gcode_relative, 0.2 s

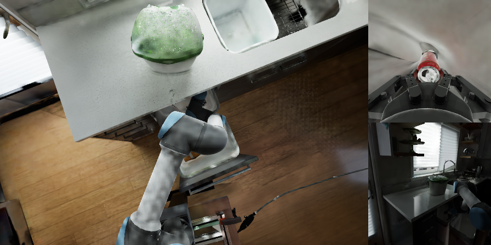R 597 -271 -411, -10 7 -99, 14 -99 -9, 63. Camera 360 -129 919, 12 -3 -99, -25 -97 0

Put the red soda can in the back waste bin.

G91 G1 X0.0 Y0.0 Z0.0 A0.1 B-0.4 C-0.2 S75.3
